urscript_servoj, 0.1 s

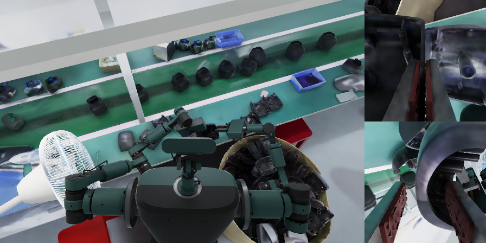R joints 146 -82 75 79 76 -77 -30, 451 -188 157, 16 91 -39, -80 35 49, 30. L joints -145 -122 137 -64 -19 91 115, 422 -67 125, -5 -38 -92, -12 92 -37, 3. Camera -103 18 1305, 46 0 -89, 2 -100 0
servoj([2.5526, -1.4280, 1.3063, 1.3810, 1.3187, -1.3482, -0.5212]) # right
rq_move(166) # right
servoj([-2.5366, -2.1355, 2.3877, -1.1248, -0.3391, 1.5888, 2.0050]) # left
rq_move(246) # left

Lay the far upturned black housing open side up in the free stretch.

servoj([2.5510, -1.4114, 1.3156, 1.3967, 1.3252, -1.3603, -0.5079]) # right
rq_move(165) # right
rq_move(255) # left
